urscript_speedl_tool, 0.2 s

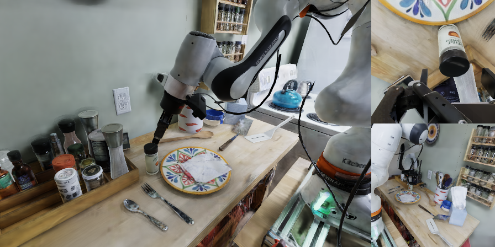R -81 322 530, -37 93 4, -9 0 -100, 72. Camera 472, 2 45 89, 100 -4 0

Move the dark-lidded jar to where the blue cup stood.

speedl(in_tool([0.007, 0.011, 0.121, 0.00, 0.16, -0.01]), a=5)
rq_move(46)
